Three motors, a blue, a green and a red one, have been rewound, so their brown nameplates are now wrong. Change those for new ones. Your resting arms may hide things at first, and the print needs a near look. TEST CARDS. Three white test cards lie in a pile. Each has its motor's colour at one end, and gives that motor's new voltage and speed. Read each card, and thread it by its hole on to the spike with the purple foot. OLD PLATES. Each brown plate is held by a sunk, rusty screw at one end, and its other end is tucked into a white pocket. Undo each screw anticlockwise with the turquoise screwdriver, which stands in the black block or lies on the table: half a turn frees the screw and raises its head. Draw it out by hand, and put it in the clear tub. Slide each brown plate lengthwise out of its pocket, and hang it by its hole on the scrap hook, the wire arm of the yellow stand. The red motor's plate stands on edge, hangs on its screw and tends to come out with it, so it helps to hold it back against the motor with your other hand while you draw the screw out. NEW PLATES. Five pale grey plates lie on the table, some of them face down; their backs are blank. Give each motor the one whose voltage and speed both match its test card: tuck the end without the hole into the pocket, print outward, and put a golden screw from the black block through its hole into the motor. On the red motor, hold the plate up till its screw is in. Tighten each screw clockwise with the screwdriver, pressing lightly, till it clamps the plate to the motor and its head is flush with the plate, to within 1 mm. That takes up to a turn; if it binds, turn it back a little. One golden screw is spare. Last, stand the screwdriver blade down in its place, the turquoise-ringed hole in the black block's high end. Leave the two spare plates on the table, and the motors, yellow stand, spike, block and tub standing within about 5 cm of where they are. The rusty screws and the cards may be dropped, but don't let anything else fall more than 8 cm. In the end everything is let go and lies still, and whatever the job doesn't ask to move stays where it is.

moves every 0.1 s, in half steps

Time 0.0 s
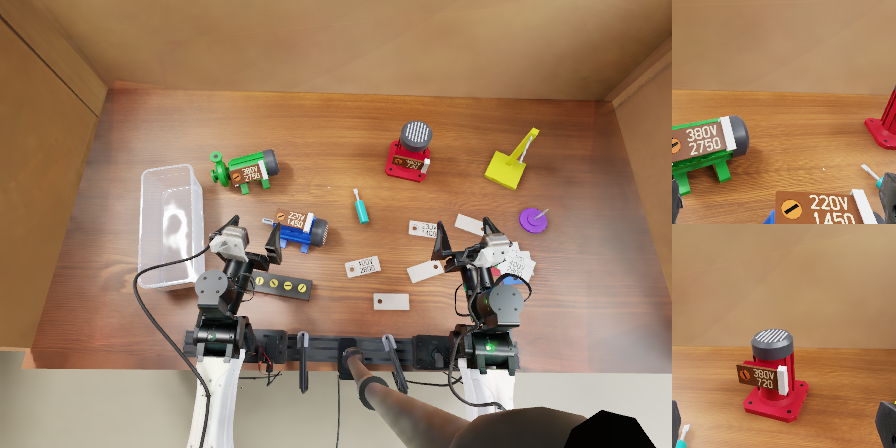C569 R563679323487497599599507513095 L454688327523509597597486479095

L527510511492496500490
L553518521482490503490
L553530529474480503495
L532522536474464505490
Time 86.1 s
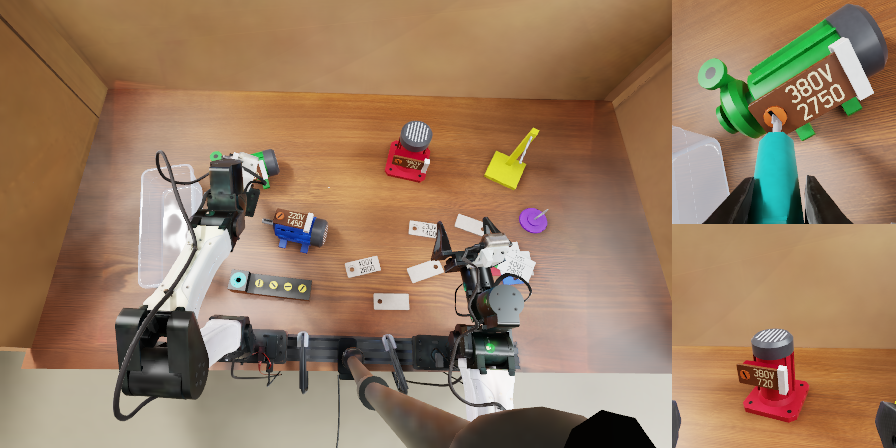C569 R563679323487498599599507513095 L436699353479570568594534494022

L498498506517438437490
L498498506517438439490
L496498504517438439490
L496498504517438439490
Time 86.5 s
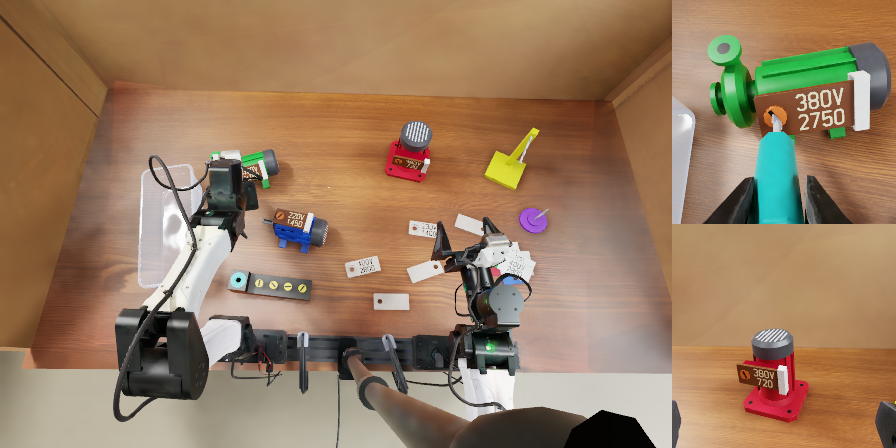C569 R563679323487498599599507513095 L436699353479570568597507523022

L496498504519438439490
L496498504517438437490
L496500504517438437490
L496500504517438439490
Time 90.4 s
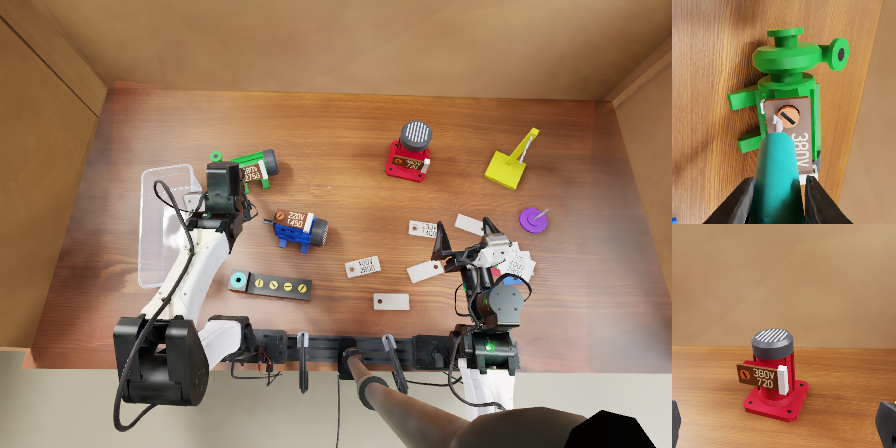C569 R563679323487498599599507513095 L436699350479572566485431571022

L506480502504502504490
L504480502504502504490
L502480502504502504490
L502480504504500504490
L502484504
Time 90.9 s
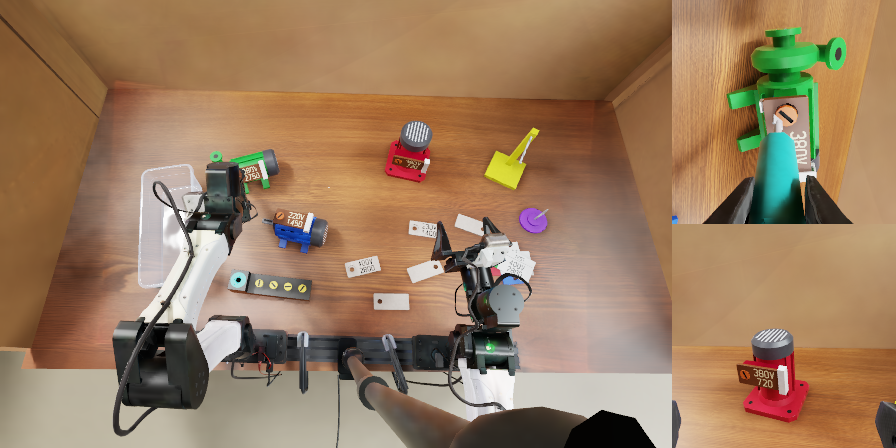C569 R563679323487498599599507513095 L436699350479572566486431571022

L500486506
L498486506
L498490506
L500494502
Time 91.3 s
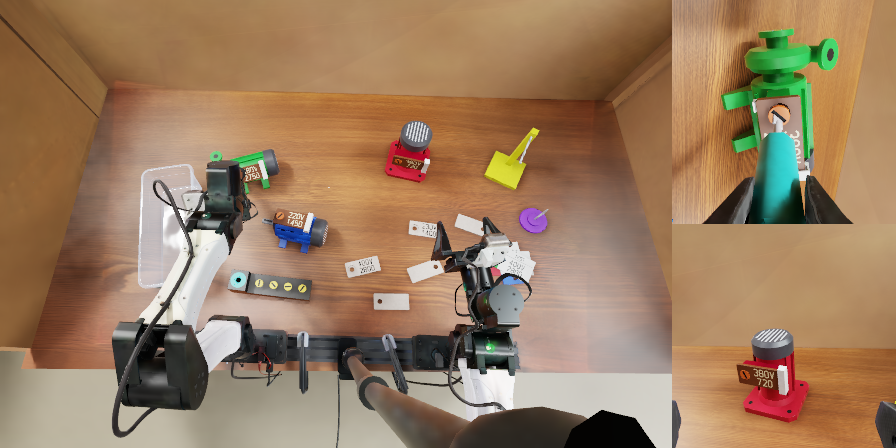C569 R563679323487498599599507513095 L436697350478571567486430570022

hold
hold
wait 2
L513488489502504504490
L529476477504508510490
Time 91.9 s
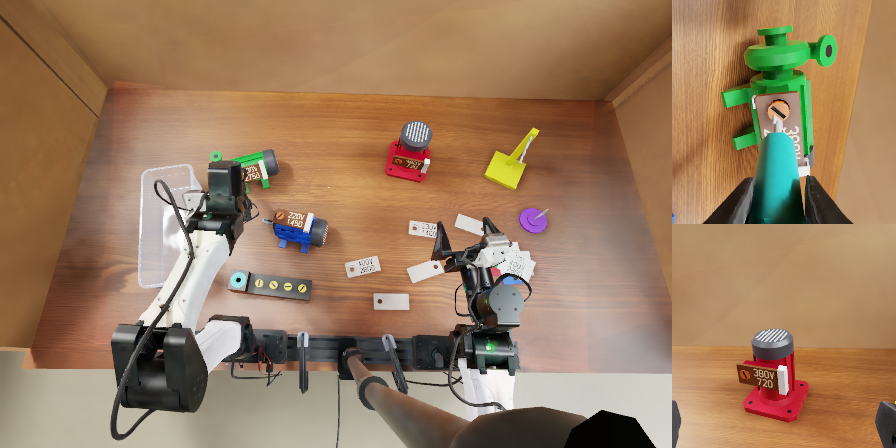C569 R563679323487498599599507513095 L438696350478570568489429570022

L545480482507514524490
L550496492508516534490
L550518494506516542490
L546532490502514546490
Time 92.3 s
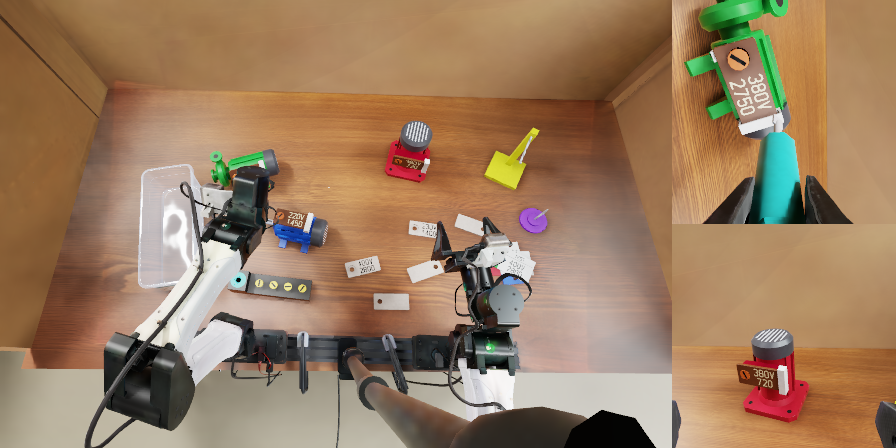C569 R563679323487498599599507513095 L450690350479560577508422563022

L541538488500514548490
L539538488500512550490
L537538488503514552490
L537538488503514554490
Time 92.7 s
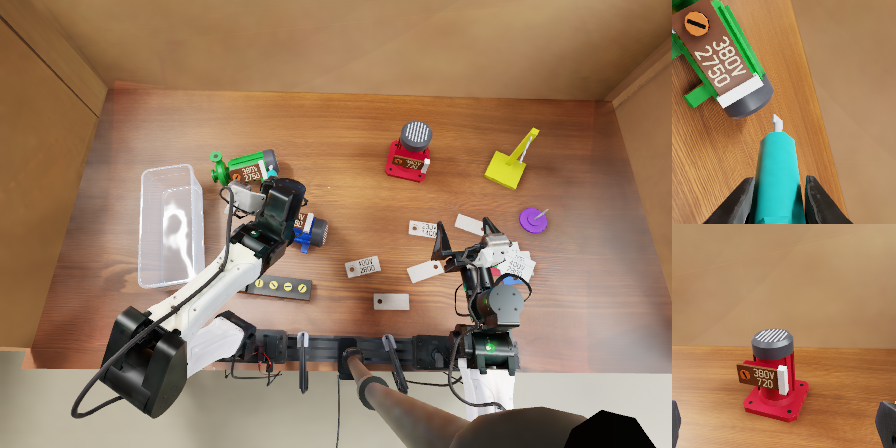C569 R563679323487498599599507513095 L462690351477549584530422554022

L535538488501514556490
L537538488501514556490
L537536488501514556490
L537536488501514558490
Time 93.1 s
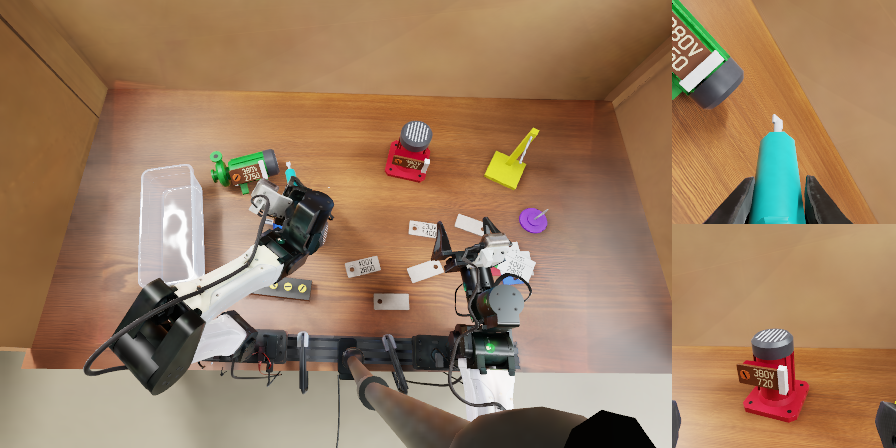C569 R563679323487498599599507513095 L471691351477539589550426546022

L539538488501516558490
L539540488501516560490
L539544488499516562490
L537548488499516564490
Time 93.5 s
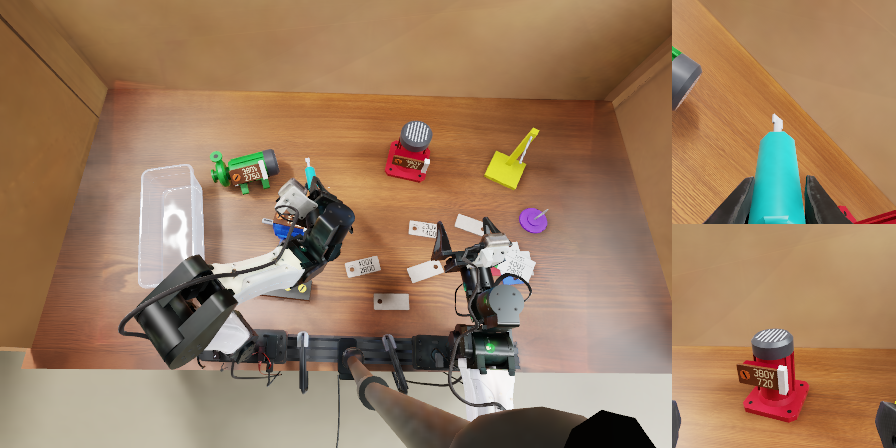C569 R563679323487498599599507513095 L484691352480525595571437532022

L537550488499518564490
L539554488499518566490
L541556488497518568490
L543560488497520568490
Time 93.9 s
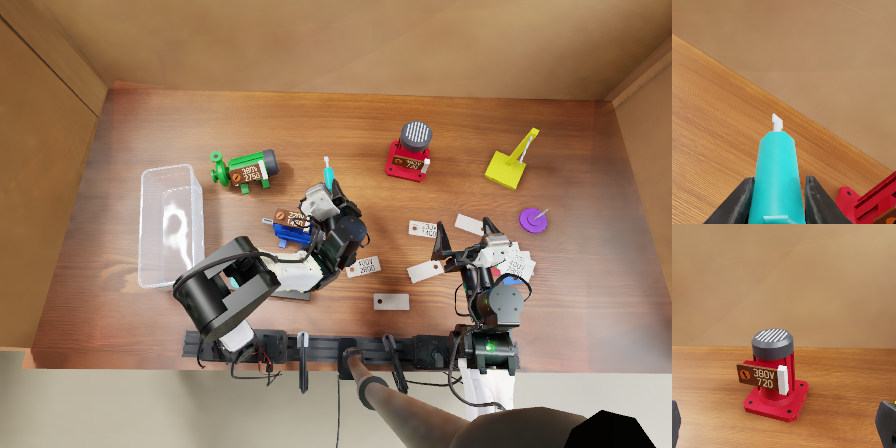C569 R563679323487498599599507513095 L495693352485514598586453520022

L548558490499520568490
L552558493499522568490
L556556495499522568490
L562544499503524564490
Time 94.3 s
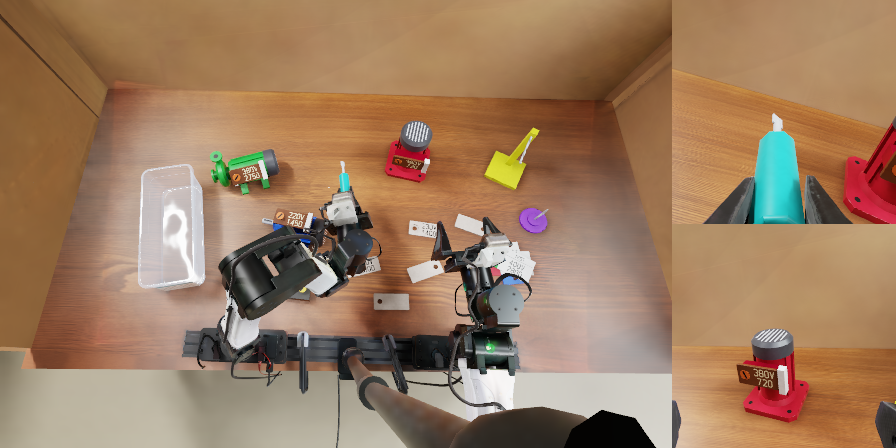C569 R563679323487498599599507513095 L504699351492507599597477510022

L568538501505526560490
L570542499505528560490
L572542499505528560490
L574542498507530560490
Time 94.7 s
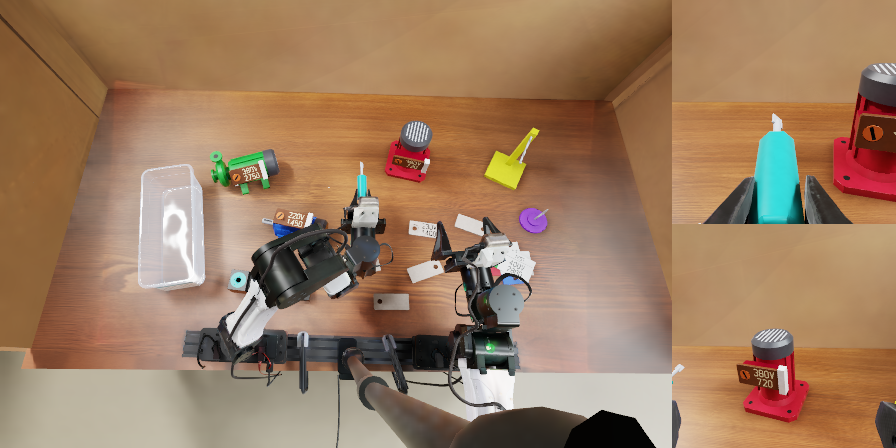C569 R563679323487498599599507513095 L514702352502502600600501498022

L576540498509530558490
L574542498509530556490
L554536497504524542490
L548532498504522538490
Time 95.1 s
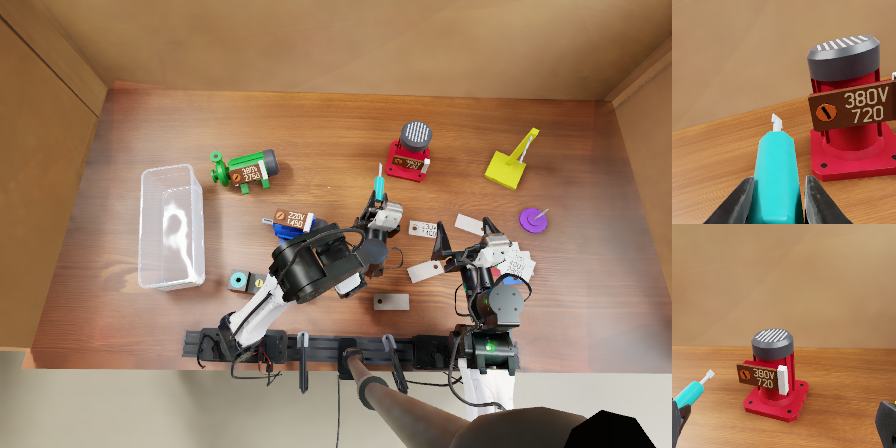C569 R563679323487498599599507513095 L524705353512499599597523488022

L544528500506522532490
L546532500504522532490
L538534496503520528490
L528528503501514520490
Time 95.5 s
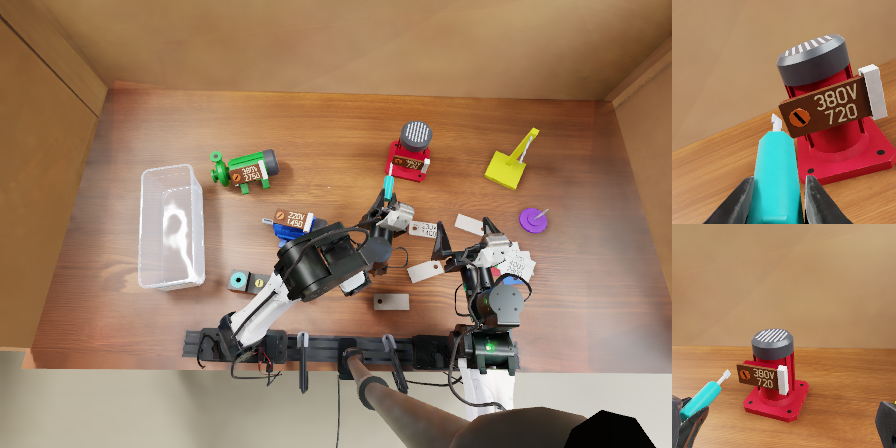C569 R563679323487498599599507513095 L529706354519498598592534483022

L520528507501512516490
L514526509499510512490
L509528514498508510490
L507530514496506508490
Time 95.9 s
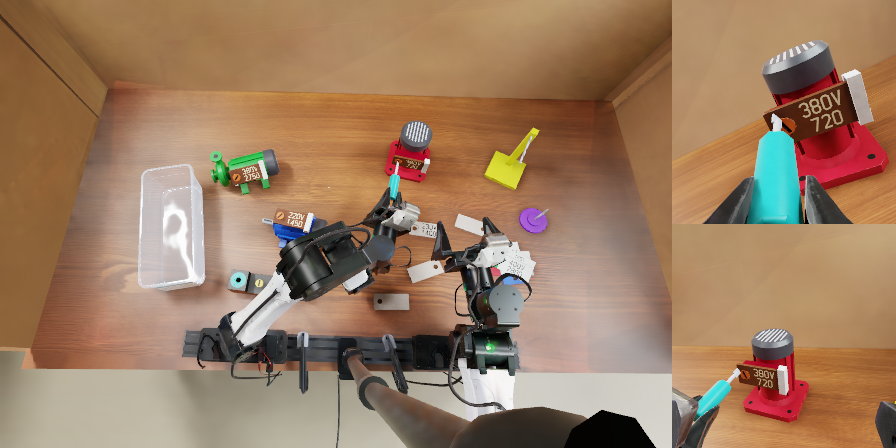C569 R563679323487498599599507513095 L532706354522497598591537481022

L503530518496506508490
L497530514496504508490
L495528512498504508490
L494530508496504508490
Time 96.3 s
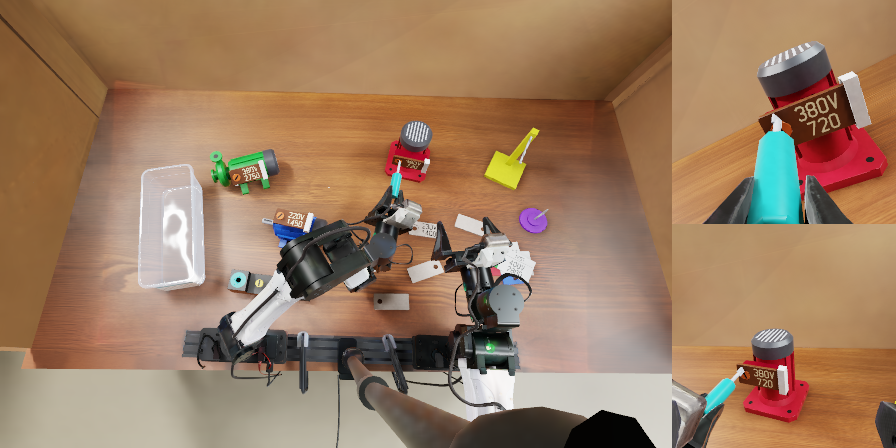C569 R563679323487498599599507513095 L534706356523497597590538480022

L494530508496504506490
L492528508496504506490
L492528508496504506490
L494524504
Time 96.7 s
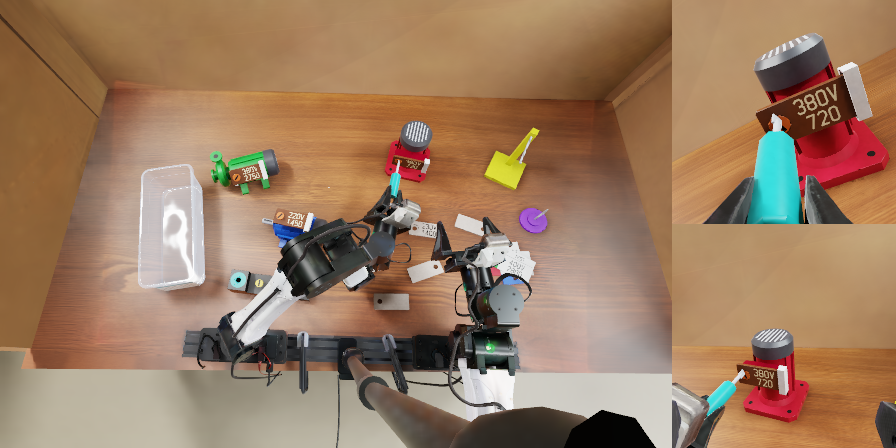C569 R563679323487498599599507513095 L533708357523499597589540479022

L496518500
L498510498
L496506498
L494506498
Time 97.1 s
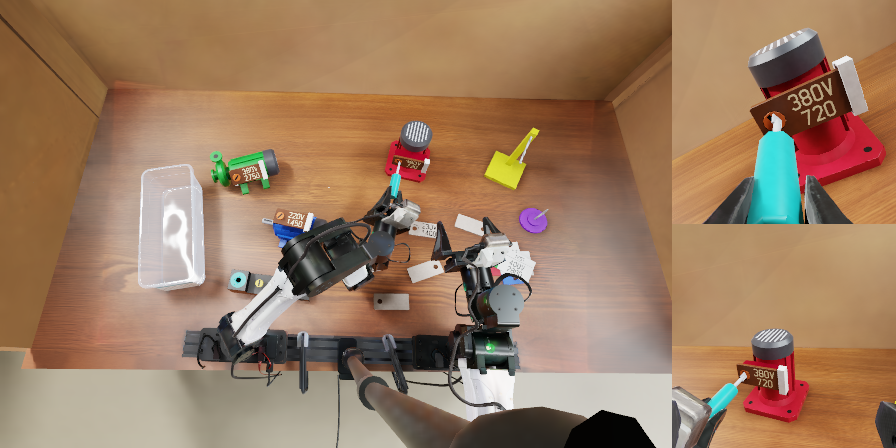C569 R563679323487498599599507513095 L533709357525499597589540478022

L494506498
L496506498
L496504498
hold
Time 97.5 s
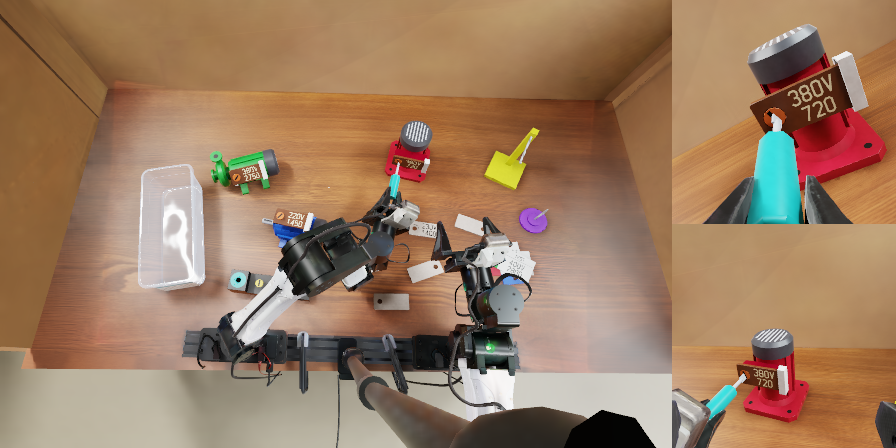C569 R563679323487498599599507513095 L533710356525500597588541477022

hold
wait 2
L500500504
L500500508
L500498510
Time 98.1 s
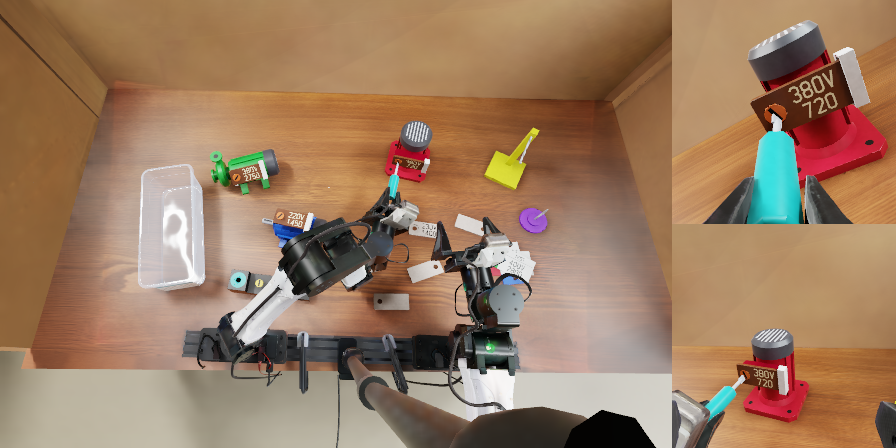C569 R563679323487498599599507513095 L532710357524500597588541478022

L503496512
L505496512502498500490
L509494512
L510492510
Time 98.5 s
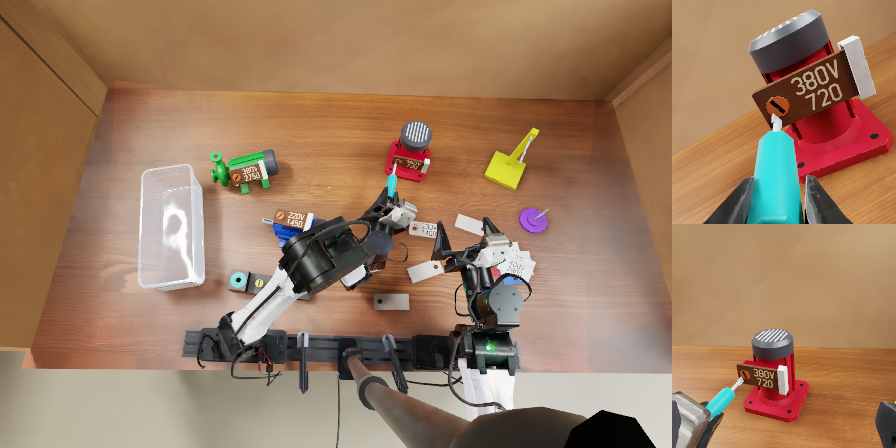C569 R563679323487498599599507513095 L532712358524501597588542478022

L510486510
L510486510
L510486510
L510486510
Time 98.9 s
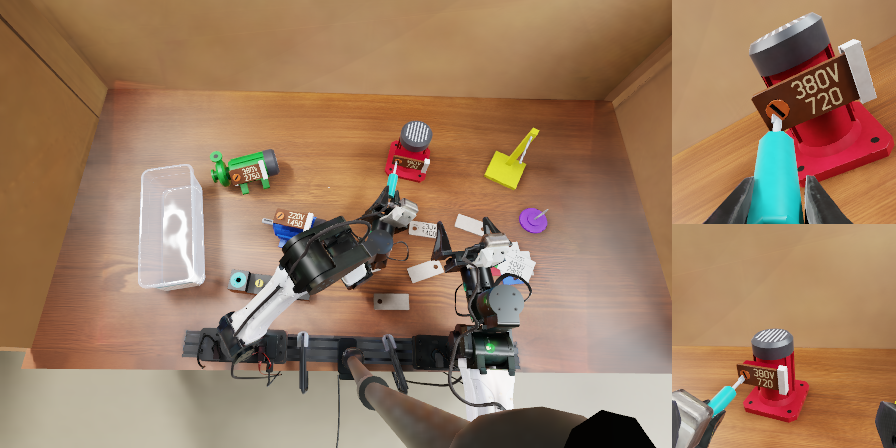C569 R563679323487498599599507513095 L532711358524501597588542478022

L506488506
L506488506
L506490506
L506488506
L506490506
L506490506
L506490506
L506488506
L506490506
L506490506
L510484504504506496490
L512480503506510496490
L514478503506512496490
L514478501506512496490
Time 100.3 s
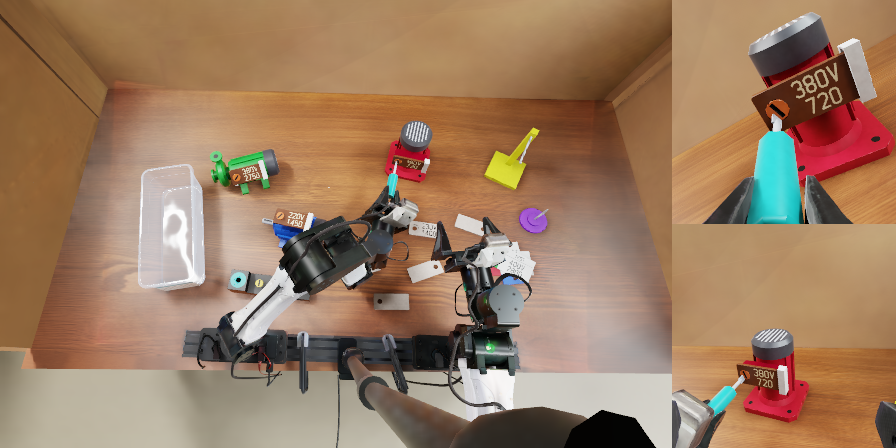C569 R563679323487498599599507513095 L532711358524501597588543478022

L516476501506512496490
L518474501508514494490
L518474501508514494490
L518474501506514494490
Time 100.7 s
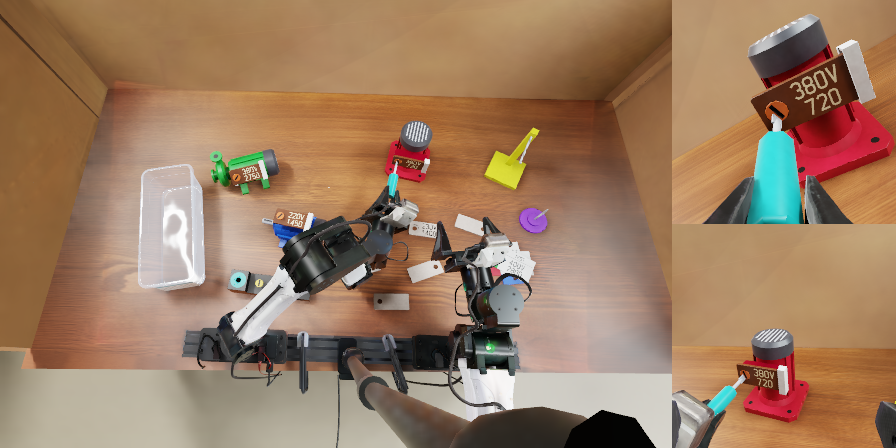C569 R563679323487498599599507513095 L532711358524500597588543478022

L512480503504510494490
L508484506502508494490
L504488506500504494490
L502492508498502494490
L502490508500502494490
L502490508500502494490
L502490508500502494490
L502490508500502494490
L502490508
L502490508
L502490508
L502490508
L502490508
L502490508
L502490508
L502490508
L502490508
L510484504502506496490
L518478499504510496490
L518476499506510496490
L520474499506510494490
L520472499506512494490
L522470499508512494490
L522470497508512494490
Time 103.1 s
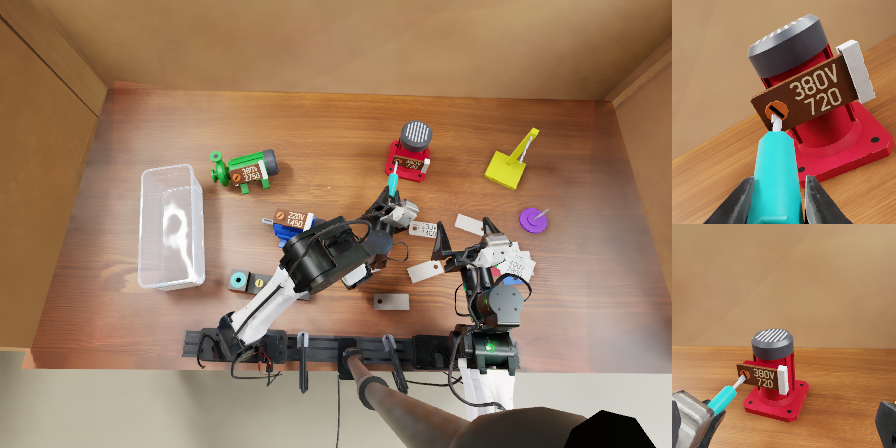C569 R563679323487498599599507513095 L532711358524500597588543478022

L522470499508512494490
L518476499504510494490
L514480501502508492490
L510484504502506492490
L508488504500502492490
L506490506498502492490
